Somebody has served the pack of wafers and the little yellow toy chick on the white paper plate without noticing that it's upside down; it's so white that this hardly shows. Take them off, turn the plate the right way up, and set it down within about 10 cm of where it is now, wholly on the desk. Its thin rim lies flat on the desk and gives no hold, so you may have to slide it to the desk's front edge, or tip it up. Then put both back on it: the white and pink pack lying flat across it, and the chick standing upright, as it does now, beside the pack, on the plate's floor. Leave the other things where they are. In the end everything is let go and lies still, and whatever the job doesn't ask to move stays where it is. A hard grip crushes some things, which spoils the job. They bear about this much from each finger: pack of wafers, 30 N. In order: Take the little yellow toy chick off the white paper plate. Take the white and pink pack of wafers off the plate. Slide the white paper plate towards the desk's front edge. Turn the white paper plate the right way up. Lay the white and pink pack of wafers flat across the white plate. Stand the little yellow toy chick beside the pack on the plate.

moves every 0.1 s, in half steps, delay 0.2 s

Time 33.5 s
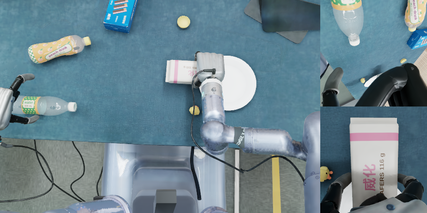C579 R534695315478597508515495599073e580625253 L407667288556576534501458591101e380594223

R608502492504530498490
R586500494504524500490
R546500498502514500490
R518500500
R504498504
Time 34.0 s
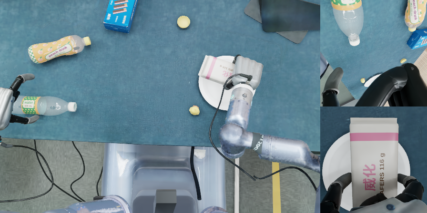C579 R557695313482597517539492592073e587626247 L407667288556576534501458591101e380594223

R502498502
R502500502
hold
hold
hold
hold
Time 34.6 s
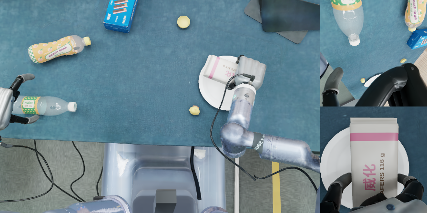C579 R558695313482597517539492592073e587626246 L407667288556576534501458591101e380594223

R504518500
R508538497
R507542493
R504532496
R500516498500500500526
R500508496500500500526
R500502498500500500515
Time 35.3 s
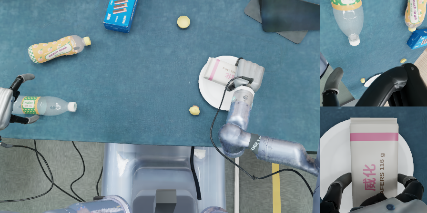C579 R559702314482597517539491592075e586628245 L407667288556576534501458591101e380594223

R502504496498500500505
R502504496
R502504496
hold
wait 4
R500468500
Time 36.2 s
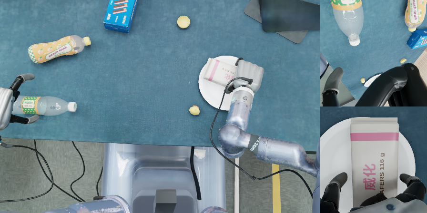C579 R559702313482597517539491592089e588627245 L407667288556576534501458591101e380594223

R500436500
R478436484500478498494
R454454462497454494494
R443486445493442493487
R440504441493438493488
R440524437491436491485
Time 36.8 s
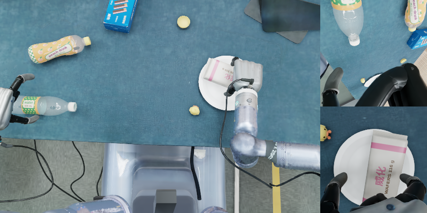C579 R549691305482598507507494600080e595618246 L407667288556576534501458591101e380594223

R442534441493436491491
R454530454495450492492
R467524467497464494495
R483512488498482498500
R496504498
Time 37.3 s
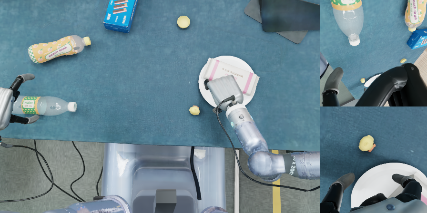C579 R538698293487599496465499594063e599612246 L407667288556576534501458591101e380594223

R500498504
R498498504
R498498504
hold
hold
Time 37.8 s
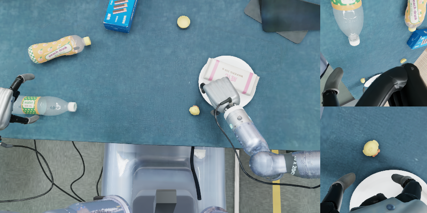C579 R537698292488599495462500593063e597613247 L407667288556576534501458591101e380594223

hold
R489504493507500487500
R479508486512500475500
R455514470513500465500
R447516467518502454500
R451528468515502464500
R466540477510502475500
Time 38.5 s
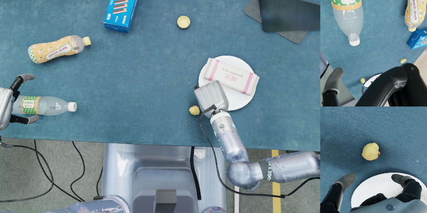C579 R531700289516598507462500593063e586624248 L407667288556576534501458591101e380594223

R487540489505500486500
R493534495
R500520500500500500460
R498508498500500500460
R498502496500500500474
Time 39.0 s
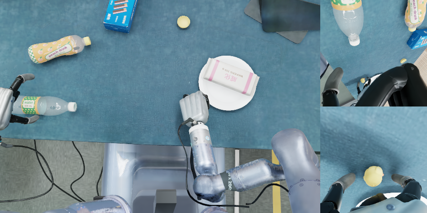C579 R527709287527596511463500593036e571635247 L407667288556576534501458591101e380594223

R500500496500500500484
R500500498500500500484
R500500498500498500484
hold
hold
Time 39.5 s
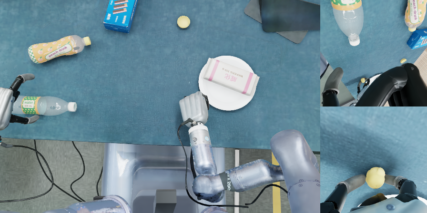C579 R527709286527596511463499593027e572634247 L407667288556576534501458591101e380594223

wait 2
R511468507500492500490
R521436512500482500490
R557444535500454500490
R587470550500430500490
R607496552501422492490
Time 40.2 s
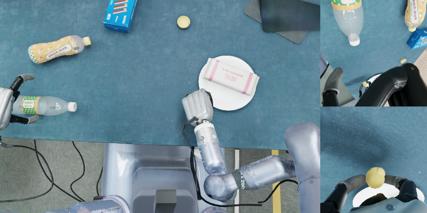C579 R530700289521597515448498585027e580624250 L407667288556576534501458591101e380594223

R601510549503420490490
R580514537505434489490
R565514530507448487490
R528508516503470494490
R507500507504490498490
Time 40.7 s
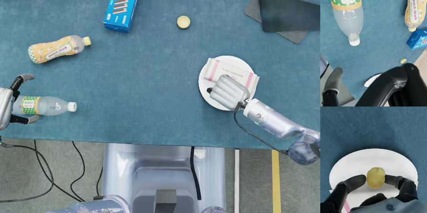C579 R551701299511596524409499542026e596600255 L407667288556576534501458591101e380594223

R494498501
hold
hold
R498518502
R498534502
R498534498
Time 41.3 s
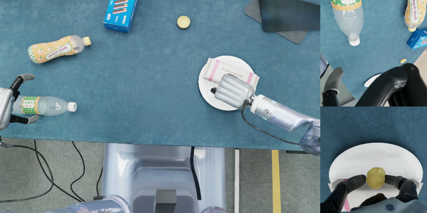C579 R552703301510596527408499538026e594601255 L407667288556576534501458591101e380594223

R498526498
R500512500500498500525
R500504500500498500525
R500500502502500500516
R500500500500500500506
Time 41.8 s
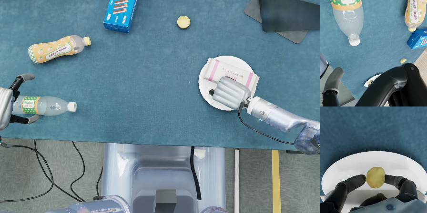C579 R552708301510596526407500538039e593607255 L407667288556576534501458591101e380594223

hold
hold
hold
hold
hold
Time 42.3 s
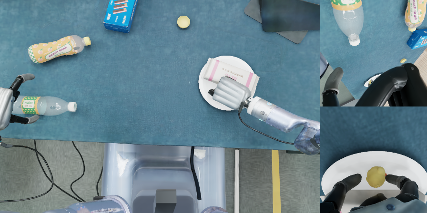C579 R552708300510596526407500538041e594604255 L407667288556576534501458591101e380594223

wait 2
R500464500
R500428500
R496410480502502500510
R490412457502502500510
R478444416498500500523
R474472392498500500520
R476490394494502503520
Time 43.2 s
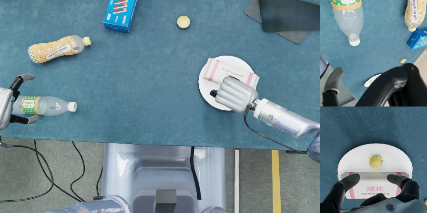C579 R549689292511595529407500537056e598590254 L407667288556576534501458591101e380594223

R480490417496504502514
R490494459498504500508
R499500484
hold
hold
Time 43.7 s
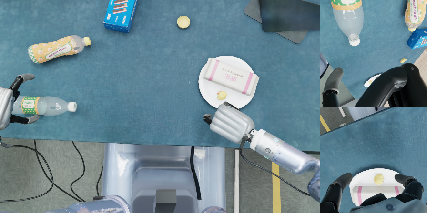C579 R545687274511596526407500538073e603590249 L407667288556576534501458591101e380594223

hold
hold
hold
hold
hold
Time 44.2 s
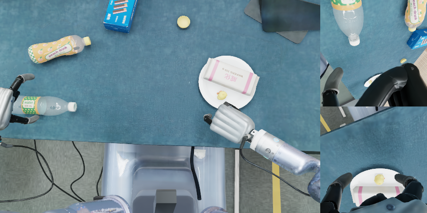C579 R545687274511596526407500538073e603590249 L407667288556576534501458591101e380594223

hold
hold
hold
hold
hold
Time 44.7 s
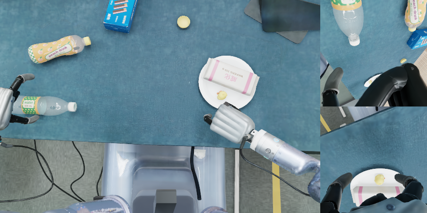C579 R545687274511596526407500538073e603590249 L407667288556576534501458591101e380594223

hold
hold
hold
hold
hold
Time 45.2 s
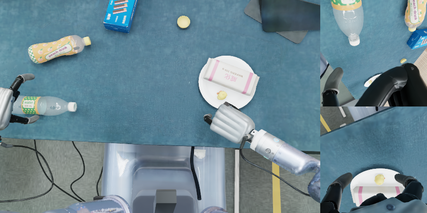C579 R545687274511596526407500538073e603590249 L407667288556576534501458591101e380594223

done
